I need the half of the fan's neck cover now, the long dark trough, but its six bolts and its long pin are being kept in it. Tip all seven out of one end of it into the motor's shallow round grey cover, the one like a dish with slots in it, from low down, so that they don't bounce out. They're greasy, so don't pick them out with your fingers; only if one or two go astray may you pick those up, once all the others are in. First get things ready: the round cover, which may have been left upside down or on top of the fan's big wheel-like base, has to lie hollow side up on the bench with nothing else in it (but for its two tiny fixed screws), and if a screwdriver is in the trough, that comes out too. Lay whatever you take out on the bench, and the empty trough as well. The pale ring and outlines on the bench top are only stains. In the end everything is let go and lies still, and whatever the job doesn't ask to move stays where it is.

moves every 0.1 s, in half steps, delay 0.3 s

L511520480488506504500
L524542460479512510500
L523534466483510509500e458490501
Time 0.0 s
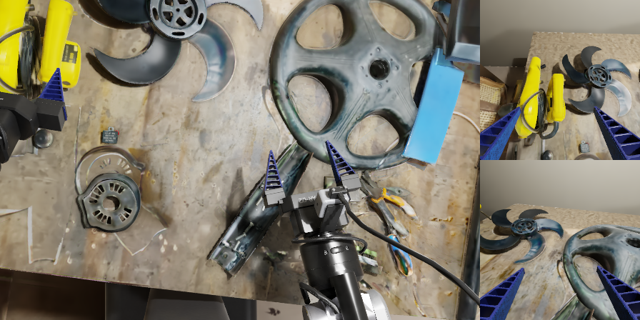C581 R555676264483528594598501518103e576625137 L448647288513558580599498485103e436641181

L522536464481510509500e446486505
L525548455476514512500
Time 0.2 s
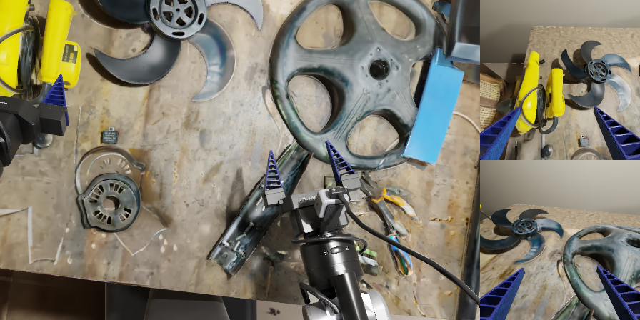C581 R555676264483528594598501518103e576625137 L450651284514564575598499482103e434641181

L525536465481512507500
L523536466483510507500e469490511
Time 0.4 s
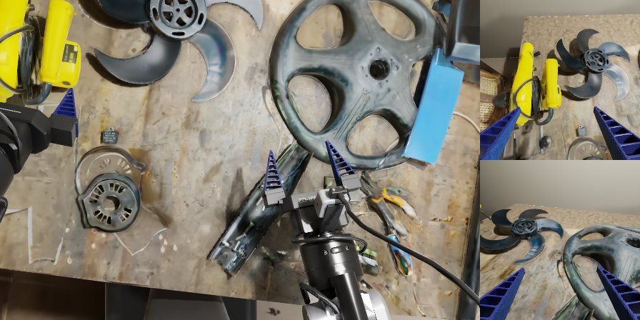C581 R555676264483528594598501518103e576625137 L452655281514570570598501479103e431640182

L525544457477512510500e464486516
L522538462481512509500
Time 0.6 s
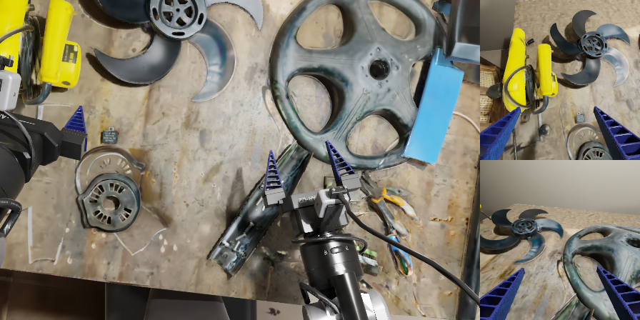C581 R555676264483528594598501518103e576625137 L455659277515575564597502475103e428639183

L522536464481512509500
L525546455475512510500
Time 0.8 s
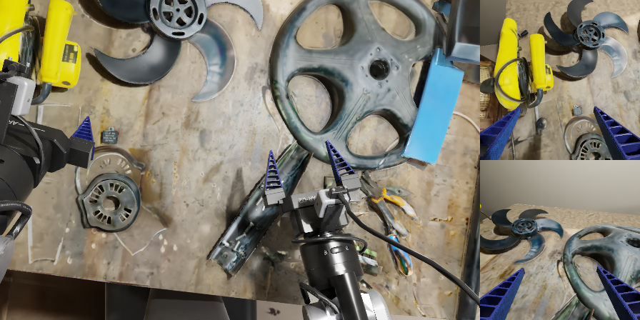C581 R555676264483528594598501518103e576625137 L456662274515579560596503472103e426638184

L521538466481510509500e483490521
L523538466481510507500e480488524
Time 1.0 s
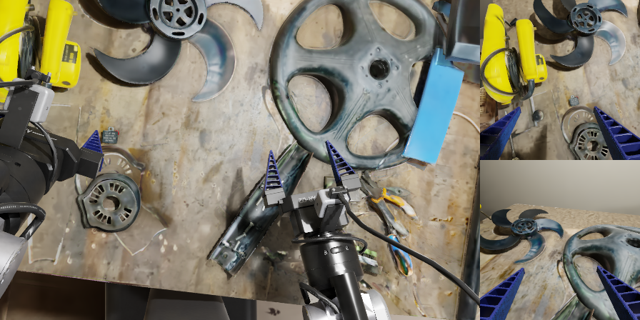C581 R555676264483528594598501518103e576625137 L459667269515584552594504467103e425638186

L523544458477514510500
L522536464481512509500
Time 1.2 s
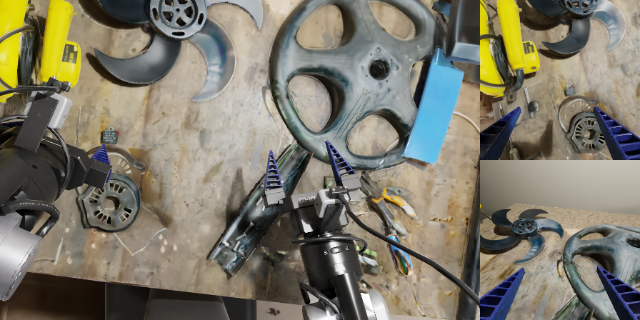C581 R555676264483528594598501518103e576625137 L461671265514588545593504463103e424637188

L522536464481512509500
L525544457477512510500e495490531
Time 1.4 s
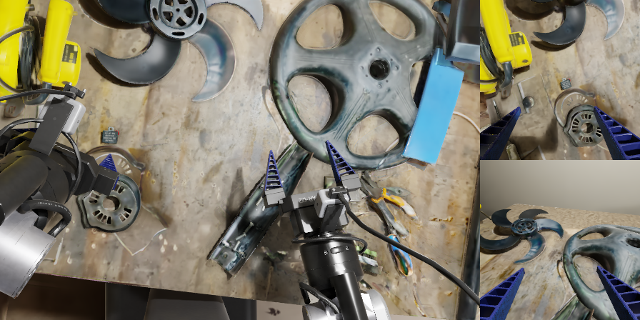C581 R555676264483528594598501518103e576625137 L463676260512592537591504459103e423636190

L520538464481510507500e487486531
L517536467481510509500
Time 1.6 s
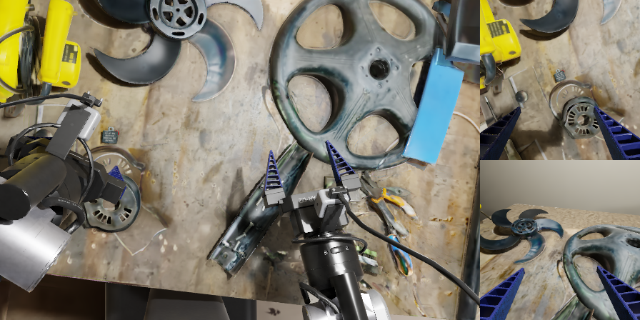C581 R555676264483528594598501518103e576625137 L465679257511595531589505455103e423636192

L520538462481510509500
L522536462481510507500e503490530
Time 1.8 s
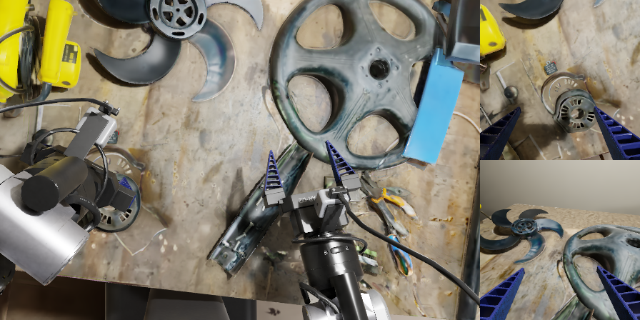C581 R555676264483528594598501518103e576625137 L468683253509597523587503451103e424635195

L511522478489506506500e485484531
L504516489493506505500
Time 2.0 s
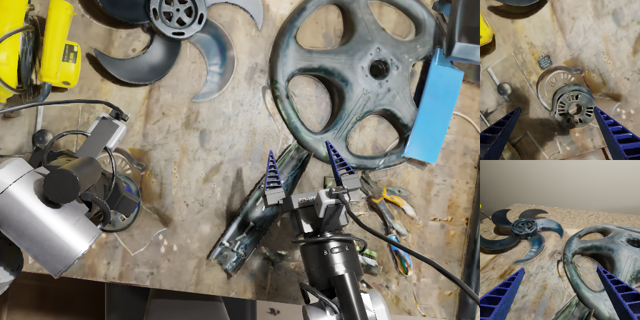C581 R555676264483528594598501518103e576625137 L470687249507598516586503448103e424635197

L512518484490506504500
L511518482490506504500
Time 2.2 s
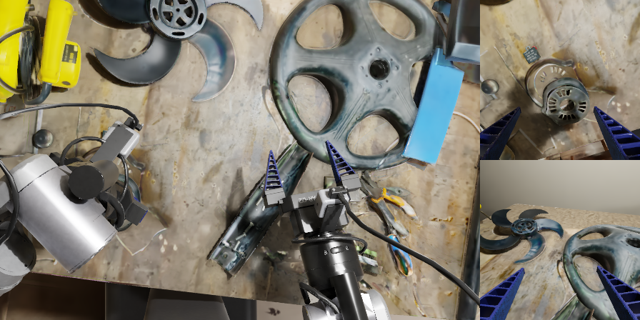C581 R555676264483528594598501518103e576625137 L471689246506599512585502447103e424634199

L510514484492506503500e489482530
L508512487494504503500e482476536
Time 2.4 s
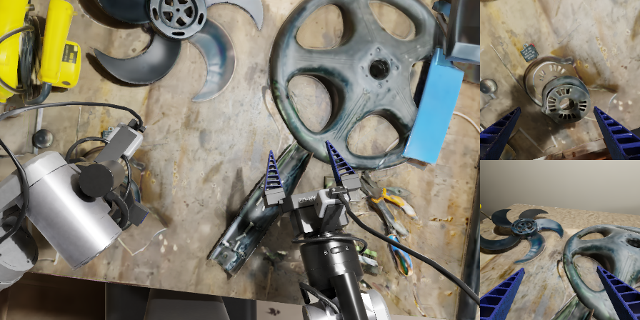C581 R555676264483528594598501518103e576625137 L472691245504600509584502445103e424633201

L501508496497504505500
L505508491494504503500
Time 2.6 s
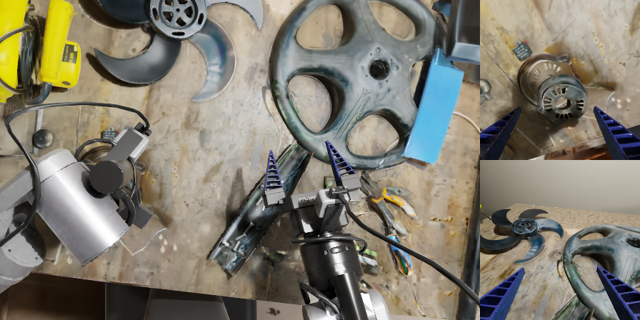C581 R555676264483528594598501518103e576625137 L473693243503600506583500444103e424633202

L505508491e492484524
L505508491496502503500e488478528
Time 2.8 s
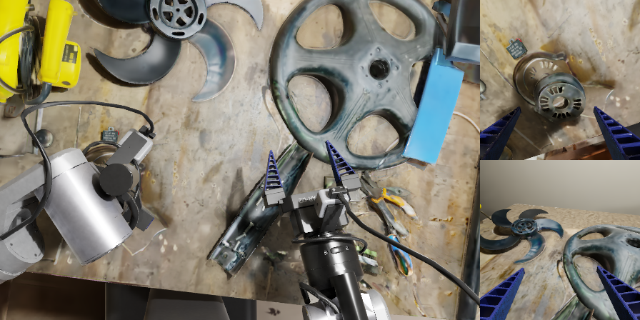C581 R555676264483528594598501518103e576625137 L474694242502600504582501442103e423631206

L500508498496504503500
L502504498
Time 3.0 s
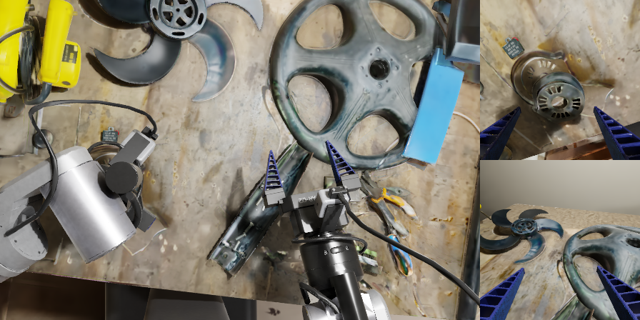C581 R555676264483528594598501518103e576625137 L475695241502600502581499442103e422629208

hold
hold
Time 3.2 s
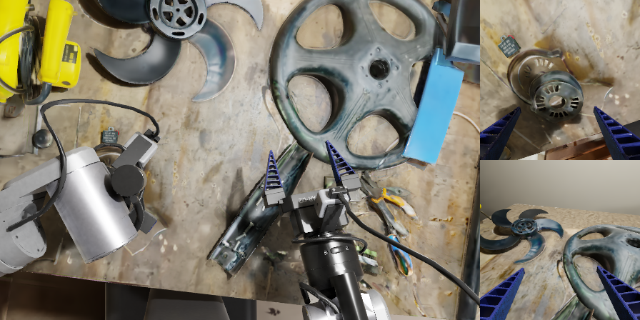C581 R555676264483528594598501518103e576625137 L474695241501600501581500441103e422628209

hold
L500528500504500499500
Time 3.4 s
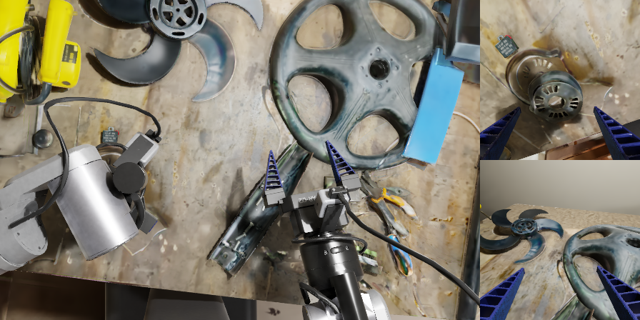C581 R555676264483528594598501518103e576625137 L474696240501600500581499441103e422628210

L500554498506502499500
L496558490
L497544494502500500500e493498497
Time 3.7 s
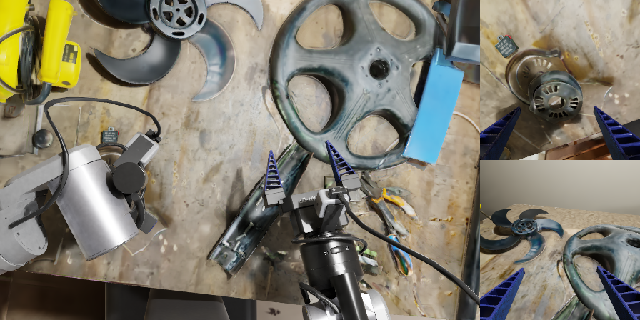C581 R555676264483528594598501518103e576625137 L475696241501600501580500441103e422628209

L499532496e492496501
L493524495
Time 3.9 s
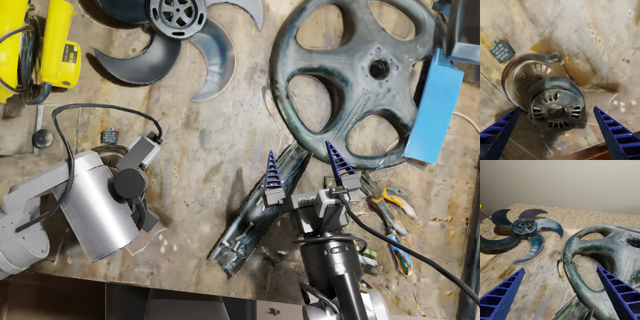C581 R555676264483528594598501518103e576625137 L475703241501600503580501440103e421629208

L490514488
L482508479
